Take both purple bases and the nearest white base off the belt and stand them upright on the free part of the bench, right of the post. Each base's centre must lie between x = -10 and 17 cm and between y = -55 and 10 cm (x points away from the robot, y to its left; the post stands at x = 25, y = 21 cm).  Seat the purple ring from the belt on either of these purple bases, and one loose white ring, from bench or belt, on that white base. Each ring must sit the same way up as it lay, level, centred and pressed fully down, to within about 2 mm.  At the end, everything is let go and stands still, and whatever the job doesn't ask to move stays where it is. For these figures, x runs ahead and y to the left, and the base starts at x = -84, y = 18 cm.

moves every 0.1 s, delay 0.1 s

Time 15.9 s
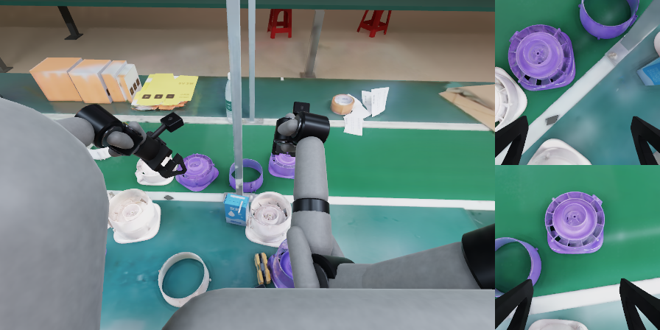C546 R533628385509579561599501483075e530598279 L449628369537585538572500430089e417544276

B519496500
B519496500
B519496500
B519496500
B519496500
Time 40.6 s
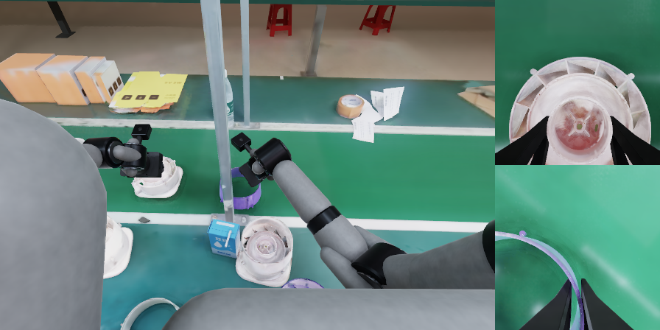C546 R501645380476584548577486562008e551599286 L428638381503581558600498498049e420551285

R498475501 L494471501
R498489499 L497486499
R498497498 L497495498e501492500
R498501498 L497499498e501495501
R498502498 L496496502
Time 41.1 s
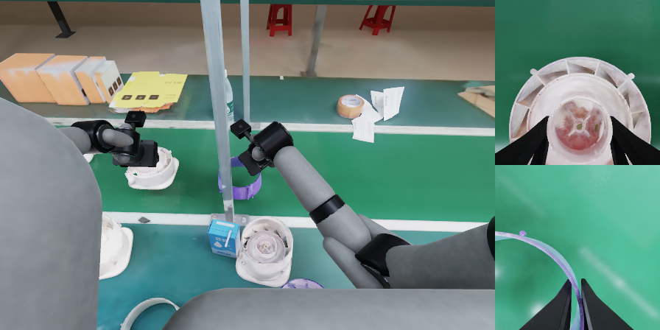C546 R501636381476584549577485562008e552597289 L427630381502582558600499498049e418544284

R498501498 L497493504
R498501498 L498496502
R498501499 L499499501
hold
hold
hold
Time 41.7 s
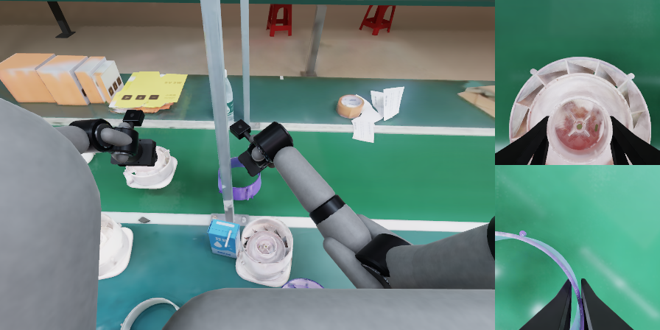C546 R501636381476584549576485563008e553597289 L427629381501581558600499499049e418543283

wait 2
R513500501499501500493 L502490492500506500490
R526500503499502500493 L504480484500513500490
R547498501501505500493 L506470473500520500490
R562498498501506499493 L506467464500523501490
R568501491500506499493 L513470456500525501490
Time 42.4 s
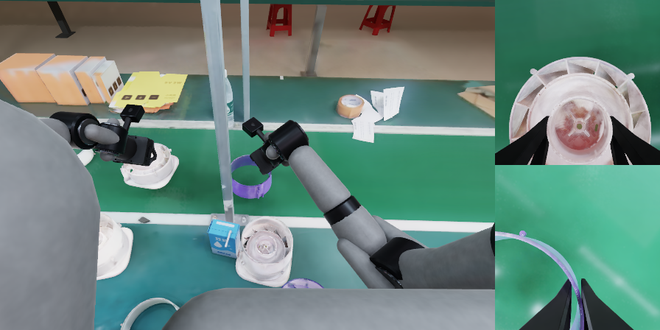C546 R509635381476583549578486561008e558598288 L430622376511581558599499483049e415536278

R571504487498506499493 L517474452500525501490
R571501486499507499493 L522481450500525500490
R570500486500507499493 L524485450501525500490
R568501484499506499493 L526491449500525500490
R568502483499505499493 L528495448499525500490
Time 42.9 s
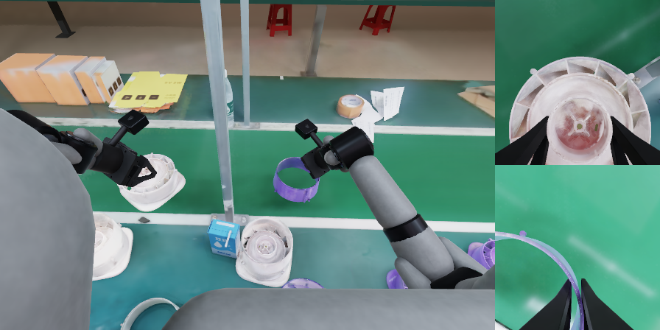C546 R543633376481583552584486553008e578600277 L440611352534581548581500442049e412520260

R567500481500506499493 L533496449500525500490
R565500479500506499493 L538497448500525500490
R562502475499506499493e528496467 L545498451499523499490
R563501473499507499493e525495466 L550497456499522499490
R563499471500508499493 L556496463500519500490
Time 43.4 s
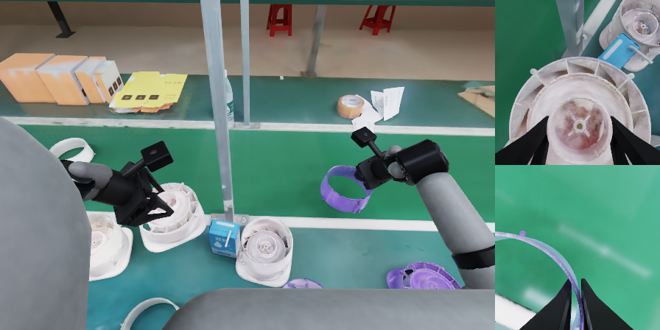C546 R579632365487584552590488542008e593599261 L461609325552581527546500411049e413513247

R561500470500508499493 L559496467500517500490
R556502466499509500493 L561496475500514500490
R555502465499510500493 L564496481500512500490
R556500464499512500493 L569495486500512500490
R555500463499513500493 L570496489500512499490
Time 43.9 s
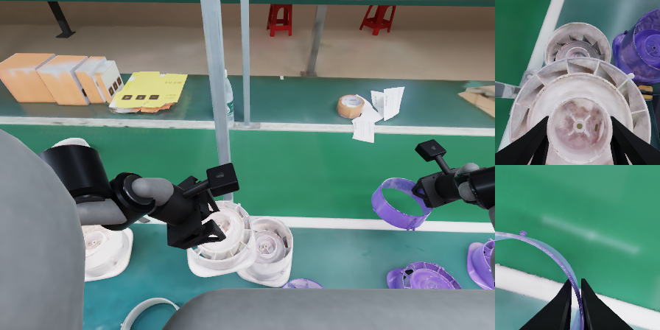C546 R611630349497584554596487525008e598598244 L490606311556582514523500403049e414516253

R554501461499515500493 L572495494500512499490e517516566
R554502460499517500493 L572495495499512499490e528514571
R554502458499519501493 L570494502501511501490
R553501457499520501493 L571493505502509499490
R553500457500521500493 L570503500499508499490
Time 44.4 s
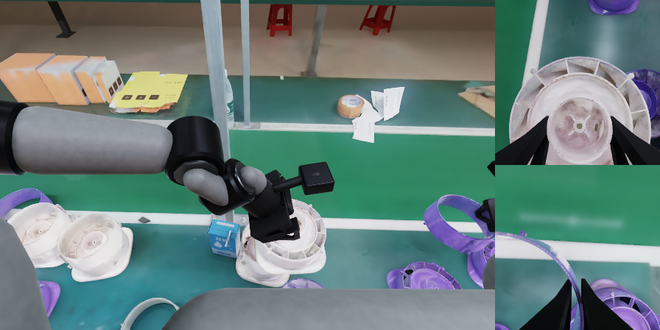C546 R638628330513584552599486497008e595599234 L524603311557582505507501400049e424526284

R553501457500522500493 L568511499498507499490
R552502458499522500493e499500498 L560523500499504500490e553534542
R551501461499522500493e502499502 L554531498499503499490e550536531
R539504470500518500493 L542545497
R529506480501515499493 L535554495
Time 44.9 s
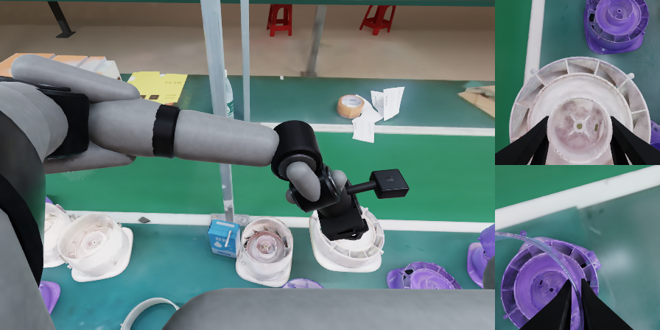C546 R663629310529585543592488462008e593600233 L552612314558582501501501400049e447541305

R516511489500512499493 L524556496
R508515494500511499493 L517551495
R502510498500506500493 L510542495
R501505498 L506536495
R503500497 L505526494
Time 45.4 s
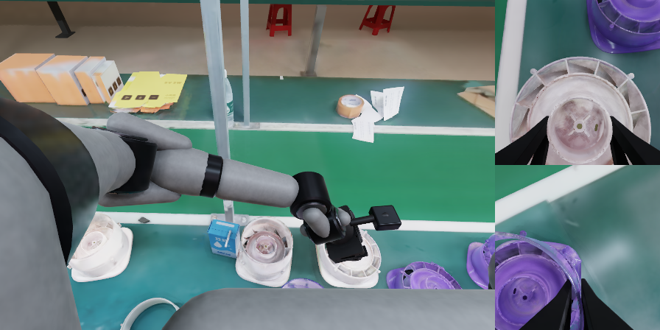C546 R667634307535585539585489448008e590603238 L560637315557582502501502400049e458558307

R504499498 L504520493e503519495
R504499498 L504510494e501513496
R503499498 L503505494
R502500499 L502501497
R502500499 L501501497
